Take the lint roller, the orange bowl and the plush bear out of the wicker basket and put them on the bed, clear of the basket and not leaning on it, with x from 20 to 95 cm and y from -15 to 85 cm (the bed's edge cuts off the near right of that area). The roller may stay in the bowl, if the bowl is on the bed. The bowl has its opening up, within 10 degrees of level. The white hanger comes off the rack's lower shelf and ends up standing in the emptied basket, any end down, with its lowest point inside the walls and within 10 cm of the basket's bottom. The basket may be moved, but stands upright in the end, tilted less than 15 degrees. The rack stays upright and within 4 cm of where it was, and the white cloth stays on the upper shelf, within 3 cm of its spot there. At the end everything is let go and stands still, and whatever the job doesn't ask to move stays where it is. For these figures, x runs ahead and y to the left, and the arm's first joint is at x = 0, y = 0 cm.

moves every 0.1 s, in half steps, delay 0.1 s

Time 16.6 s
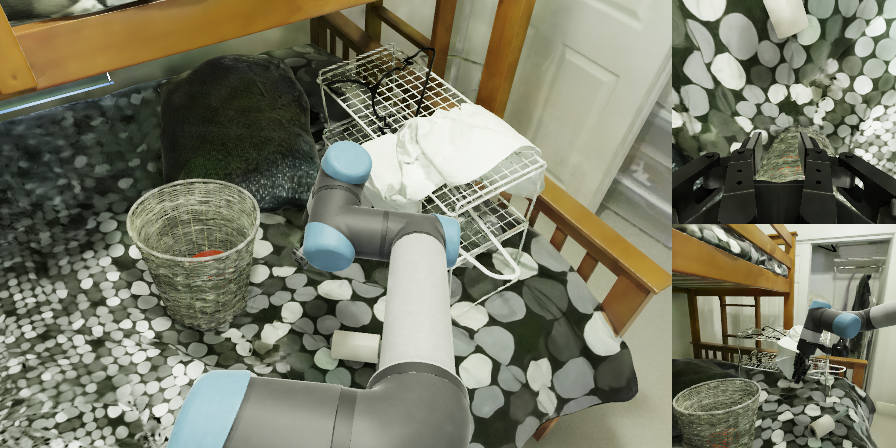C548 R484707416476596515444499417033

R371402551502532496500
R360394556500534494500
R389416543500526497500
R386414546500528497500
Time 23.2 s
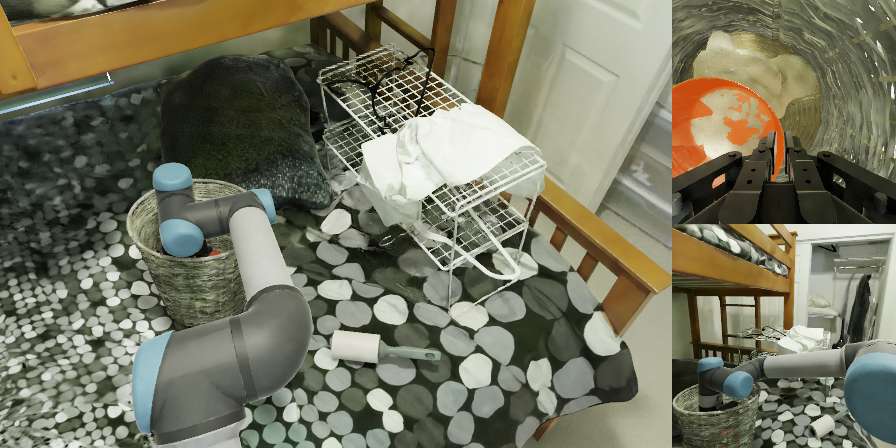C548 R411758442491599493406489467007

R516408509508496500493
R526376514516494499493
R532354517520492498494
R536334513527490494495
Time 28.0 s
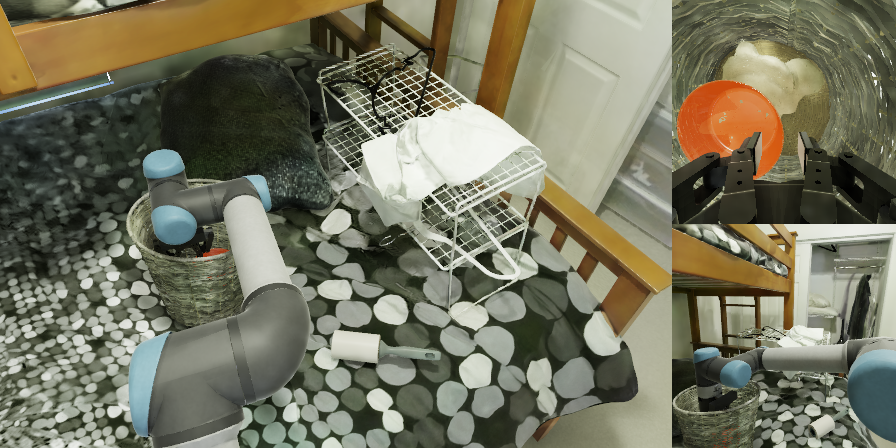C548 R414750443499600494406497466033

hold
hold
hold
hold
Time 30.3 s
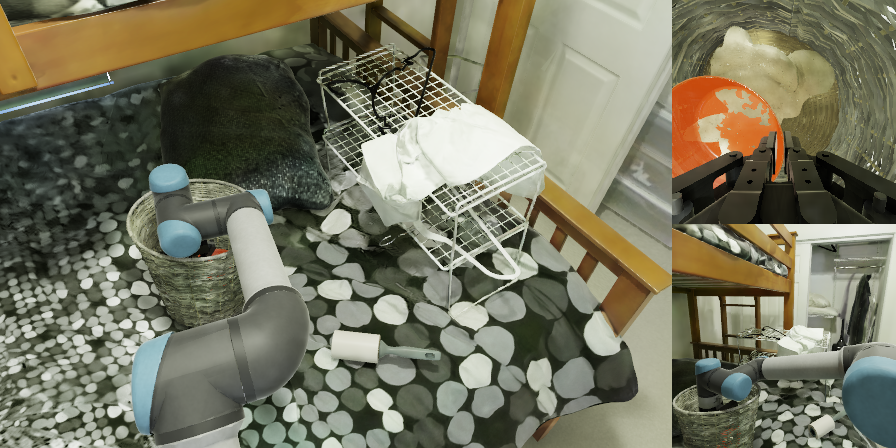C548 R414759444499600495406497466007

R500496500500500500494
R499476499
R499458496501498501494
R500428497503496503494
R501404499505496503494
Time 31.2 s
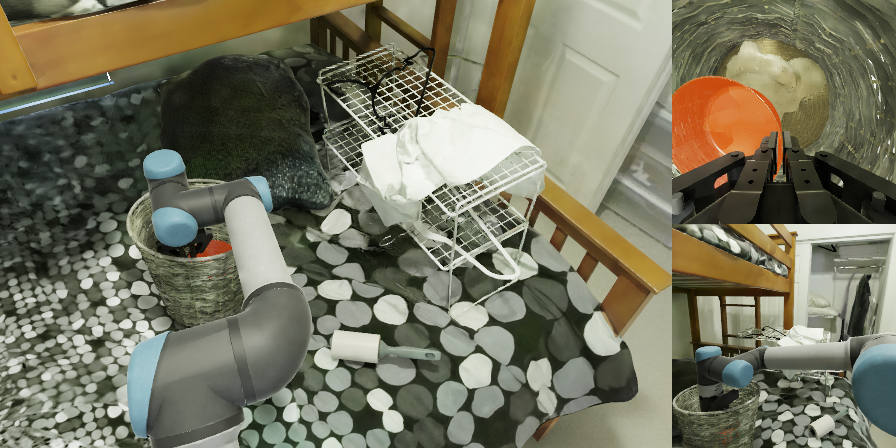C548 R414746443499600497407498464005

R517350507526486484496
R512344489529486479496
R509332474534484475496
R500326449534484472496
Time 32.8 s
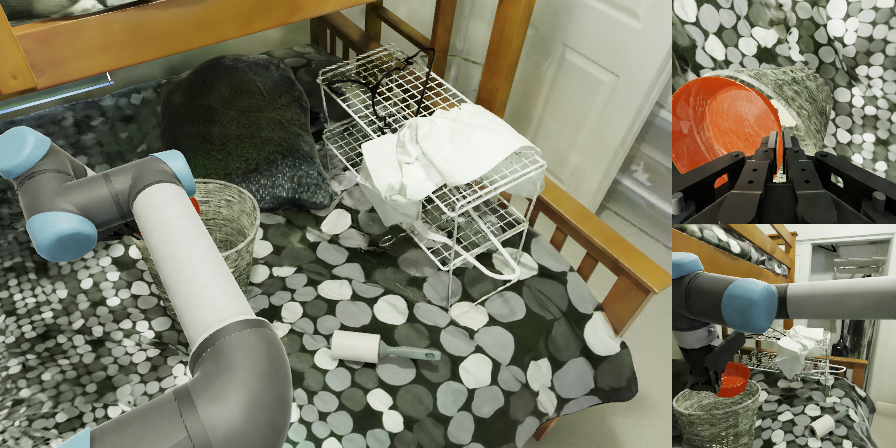C548 R409687413526591531418538457005

R469416399506502495496
R467418400506502495496
R472428412504502496496
R477438427
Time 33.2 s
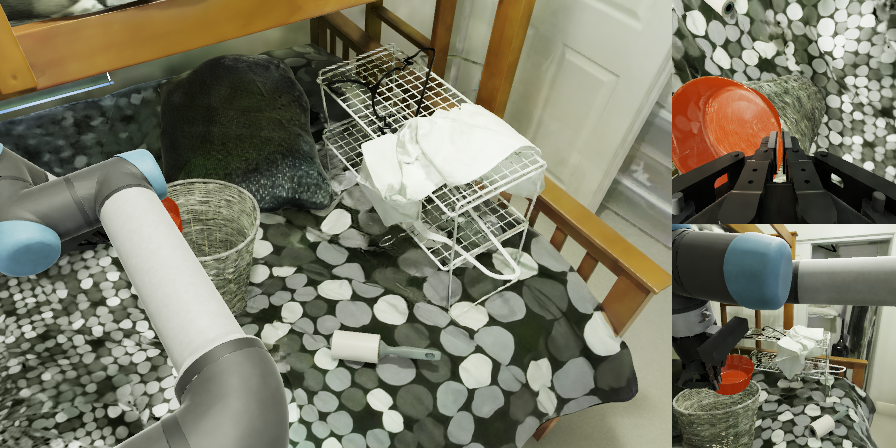C548 R405678400529590533419541458005

R484454450
R490466468
R494474484
R496478493
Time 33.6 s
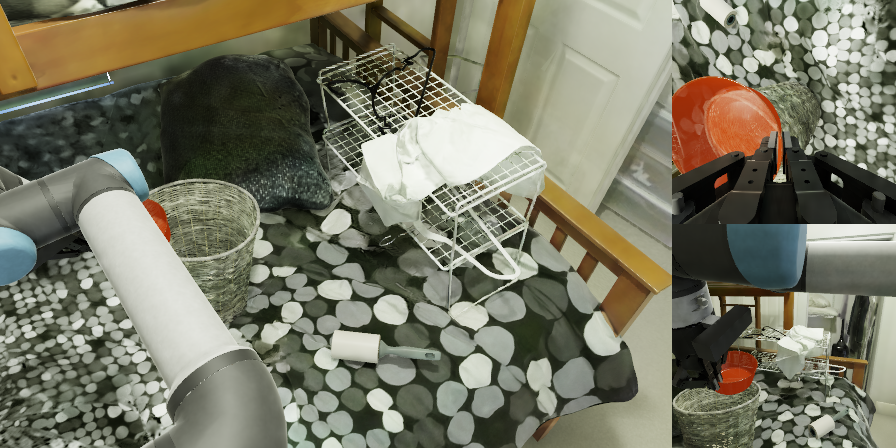C548 R403674393530590533419542459005

R497482497
R499482499
R499484499
R500488500
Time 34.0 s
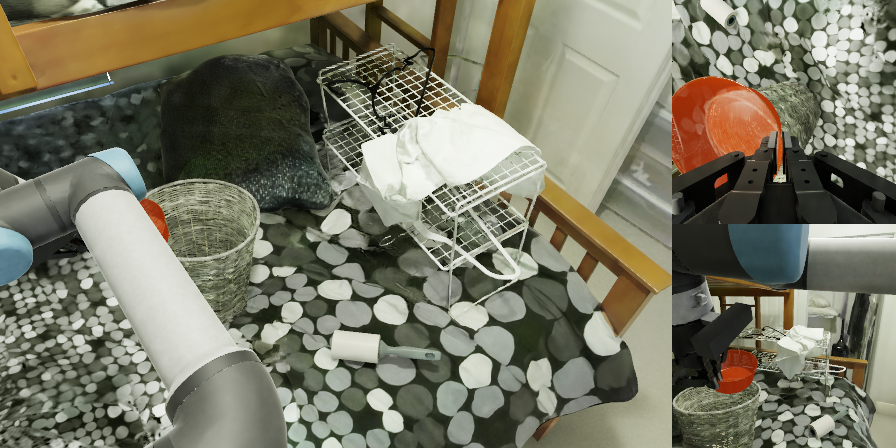C548 R402672393530589533419542459004

R500492500
hold
hold
hold
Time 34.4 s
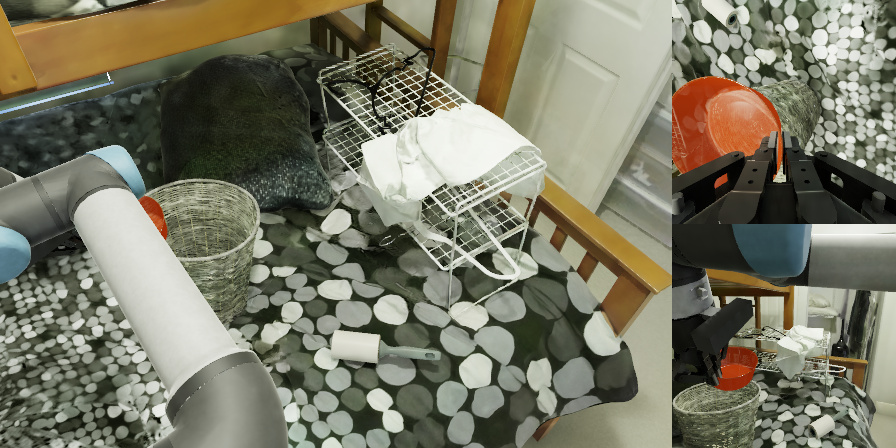C548 R402671393530589534419543459004

R500504500
R500504500
R500504500
R500504500
R500504500
R500504500
R500504500
R500504500
R500504500
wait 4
R486518505
R451566514494502503496
R401636527488504508496
R347716533481506512496
R365690527482504510496
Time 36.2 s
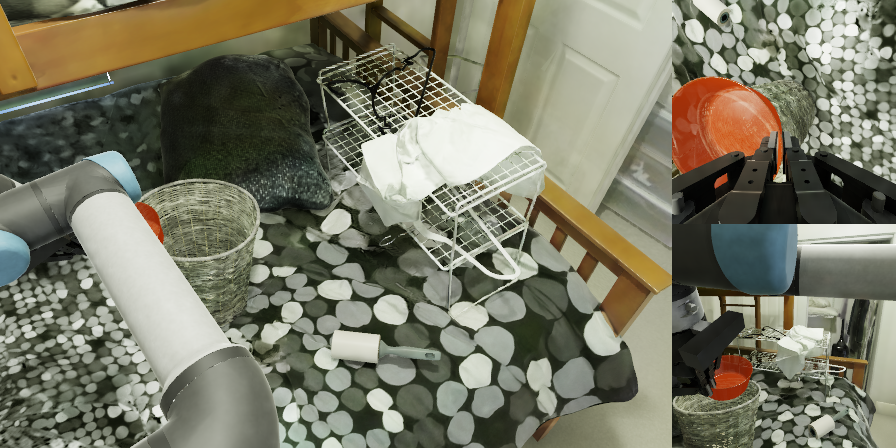C548 R397678394529590531418541459004

R337750519479506513496
R378690510484504509496
R354748499480508510496
R388690495485506508496
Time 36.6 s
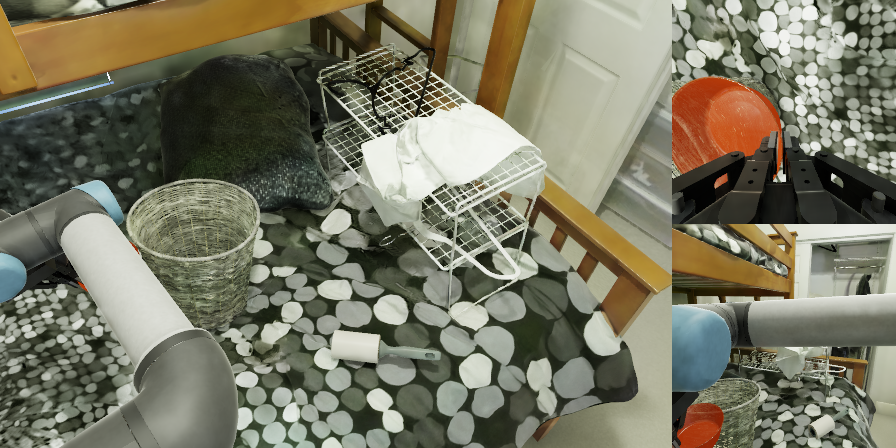C548 R380705397526594523416533458004

R371742482481508509496
R402686483487506506496
R394722472483508508496
R400726463483508508496
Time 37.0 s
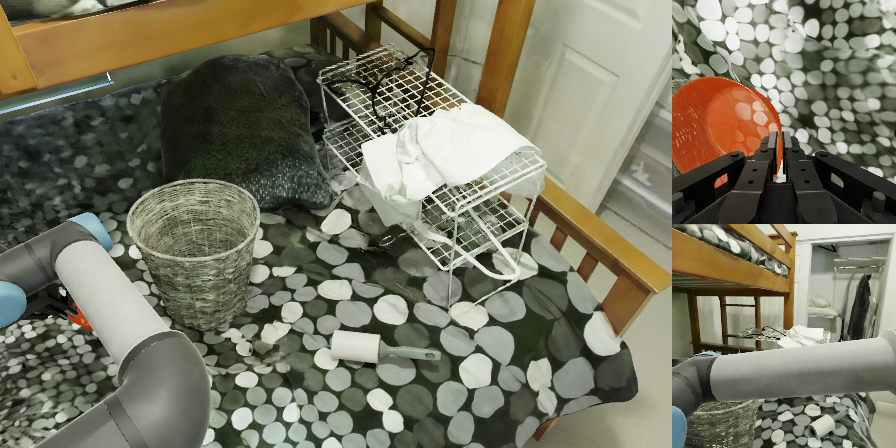C548 R366731396523596516414528458004

R414700464484506506496
R438648473490504504496
R461592481494502503496
R478548490
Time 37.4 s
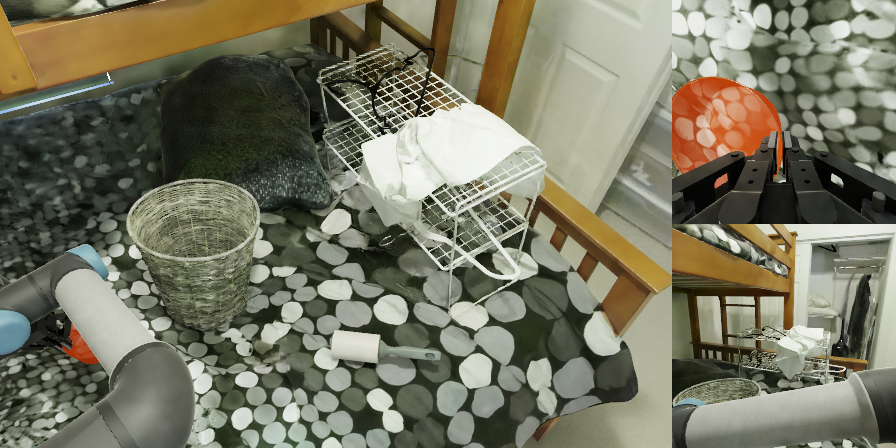C548 R356755392521597509412523459004

R488522495
R493508498
R494504500
R496500501
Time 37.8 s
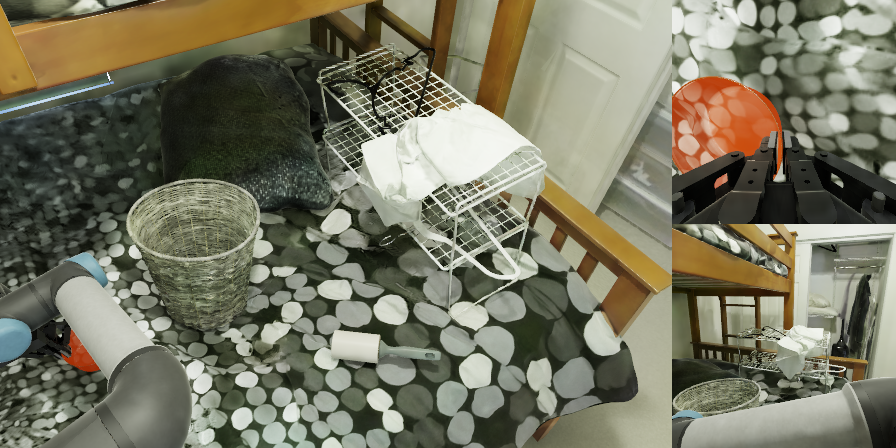C548 R354760391521597508412522459004

hold
hold
hold
hold
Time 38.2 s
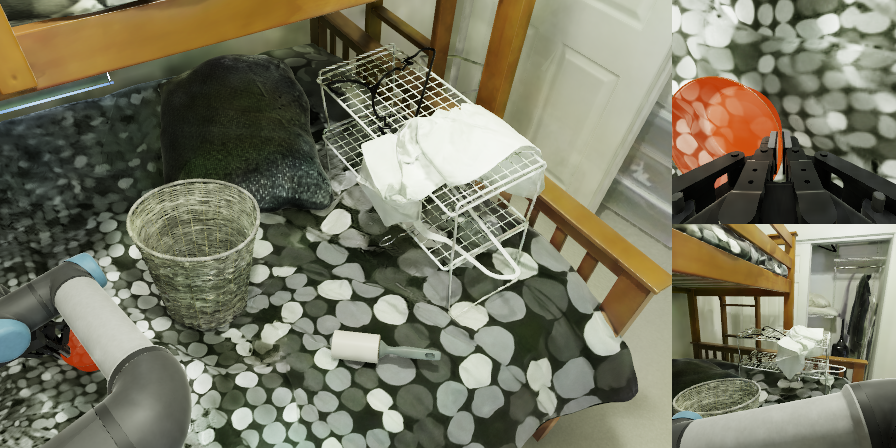C548 R353760391521598508412522459004

hold
R503506497
R504512499499502499496
R504514499
R504516499
R503514500499500499526
R503510500499500499526
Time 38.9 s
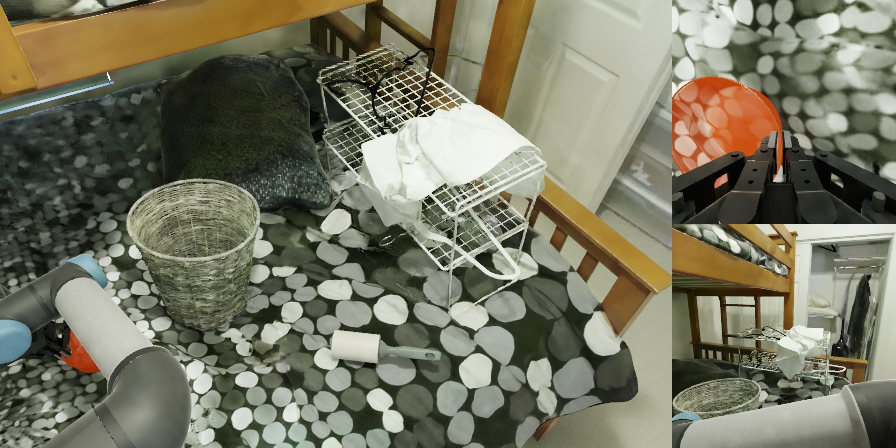C548 R353761391521597508412522459004

R501508501499500499526
R501504501500500500526
R501482499499500501513
R503462497499498501500
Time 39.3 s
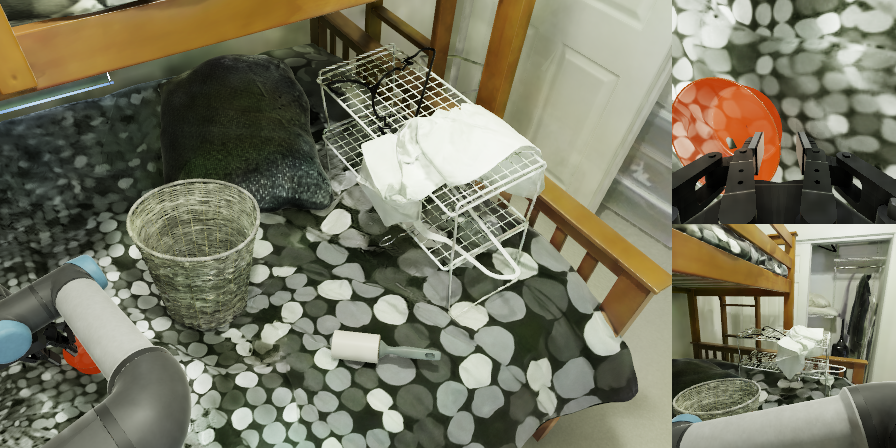C548 R354762391521597507412522459030

R510432499500494503500
R517404504500490503500
R535376515501484504500
R551354524501476504500
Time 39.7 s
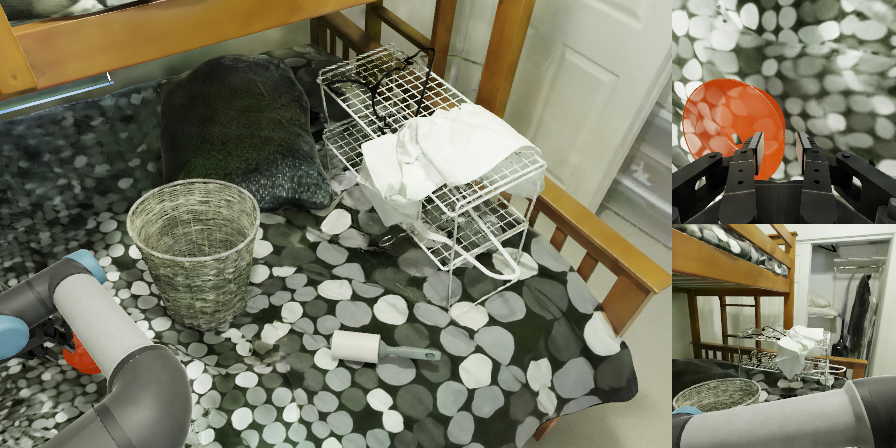C548 R354756390521598507412522457030

R570344536504470504516
R561376532503474503516
R572374538504470504516
R584374546505468503515
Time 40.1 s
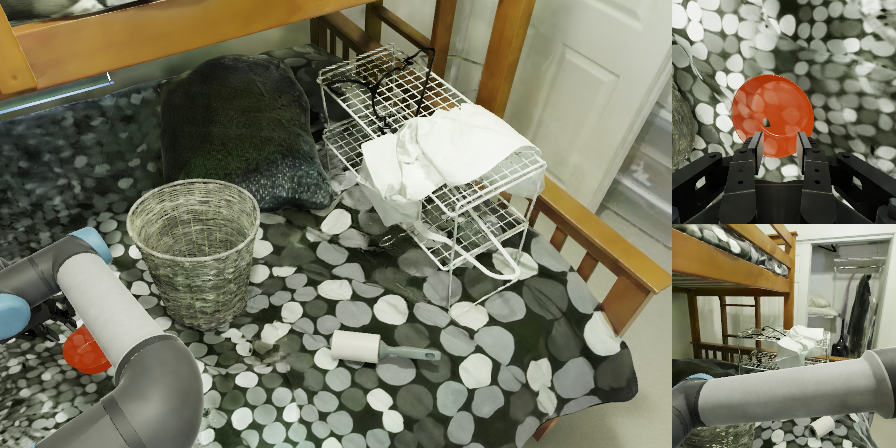C548 R360740394518598510417520448037

R598366555507462505500
R582392547505470503500
R592390552507466505500
R599388556508466503500
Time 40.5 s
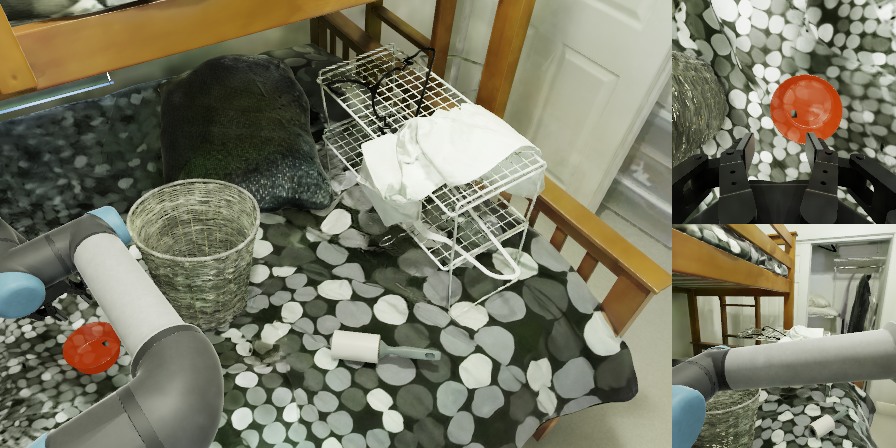C548 R370726399515598514425520437046

R611382564510462505500
R591404550508470503500
R598400555510468505500
R603398558511466506500
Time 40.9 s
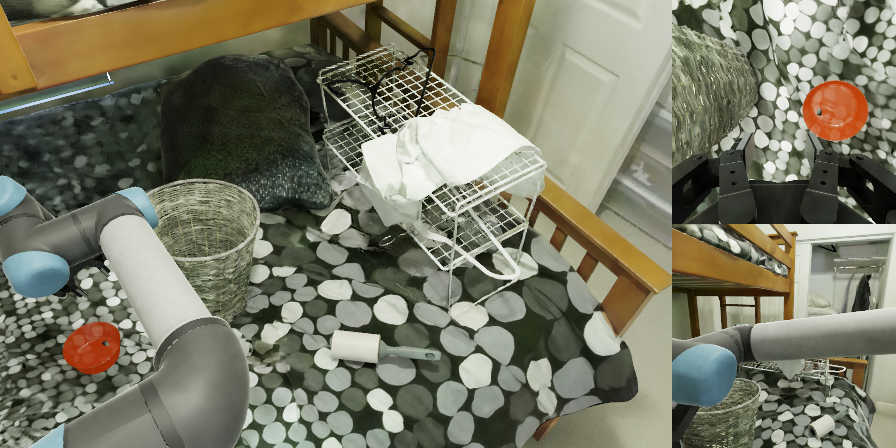C548 R381714406511598519434521428046

R615390566512462508500
R593410553511470506500
R600406558511468506500
R606404561514466506500
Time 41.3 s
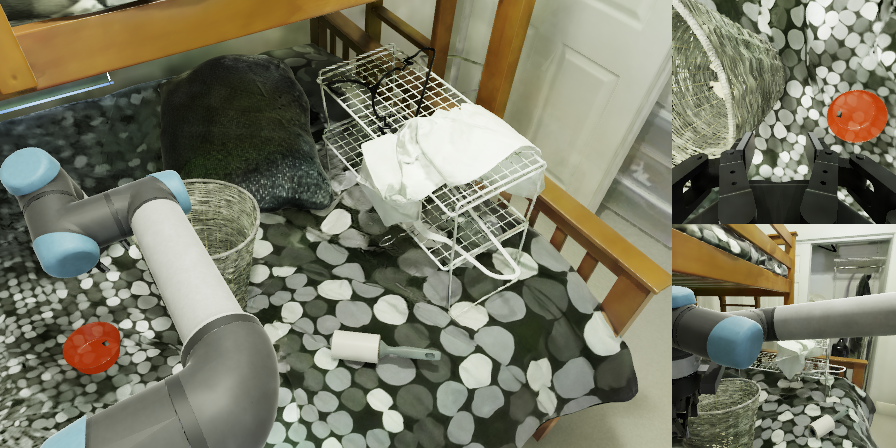C548 R393703413505597524444523420046

R618396569515464508500
R598414555512472505500
R603410558514470506500
R609406561515470508500
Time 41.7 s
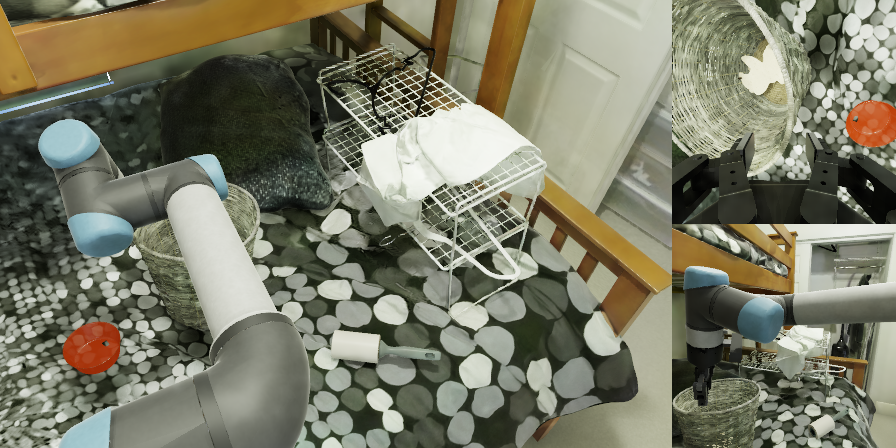C548 R405693421499596529455526414046

R621398569516466509500
R622398568518466511500
R618402566518468511500
R600418555515474511500
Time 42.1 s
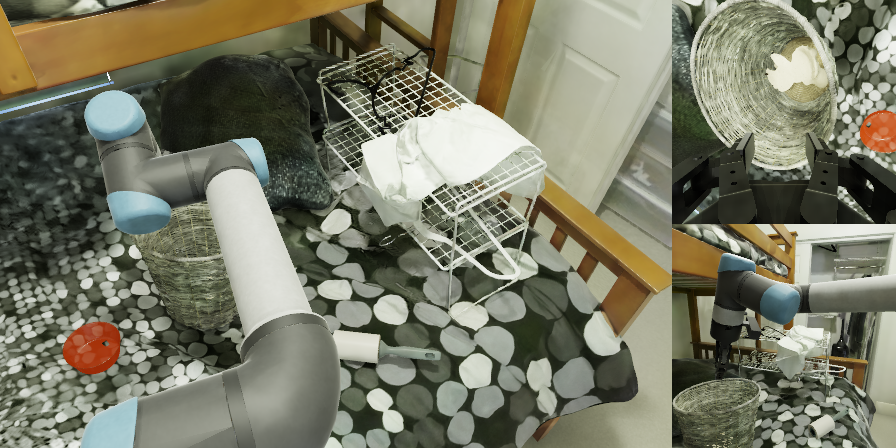C548 R418682429491594534466529411046

R583430544512480511500
R558452529509486508500
R537466518507492505500
R521476508504496502500
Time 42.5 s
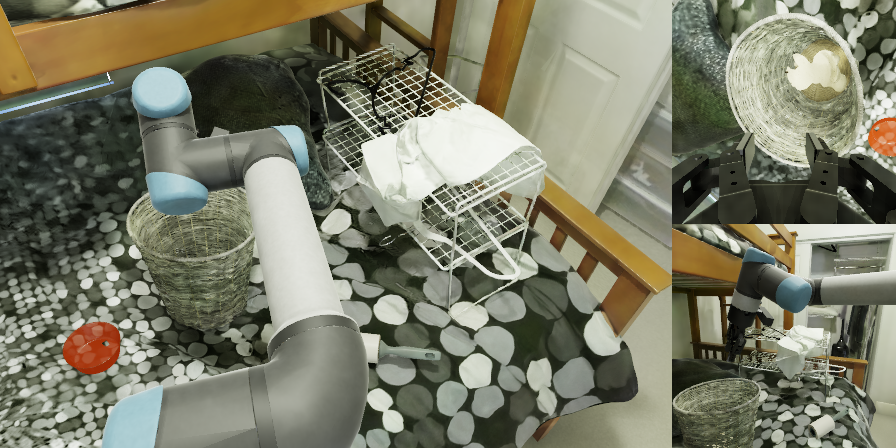C548 R428674435484591537473532409046

R513484502
R508488500
R507488499
R504490499
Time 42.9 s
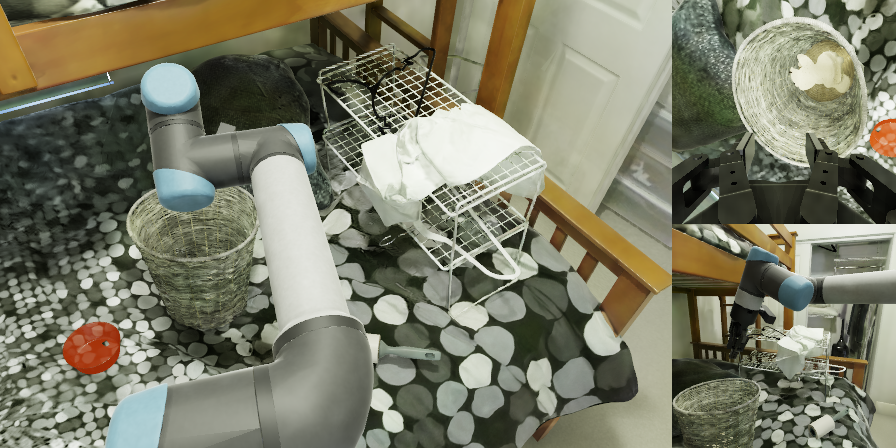C548 R430673436483591538474533409046

R503492500
R501494499
hold
hold
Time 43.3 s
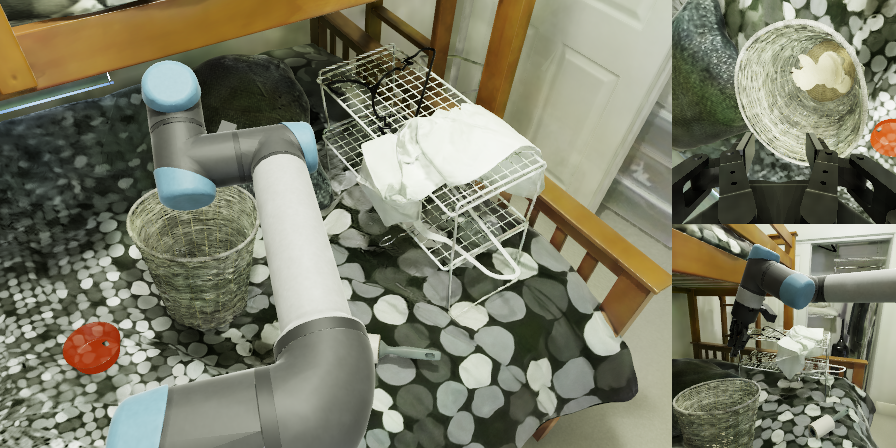C548 R430672436483591539474534410046

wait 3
R496520504494498500500
R488570514483496496500
R476642524464490490500
R467724529444486483500
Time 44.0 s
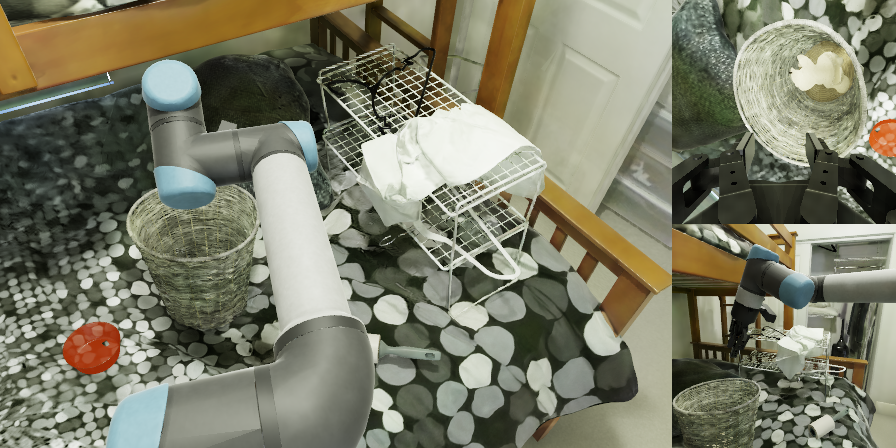C548 R430674436483592536474532409046

R469700522451486485500
R465750512437482481500
R465788494427480479500
R472740490441484483500
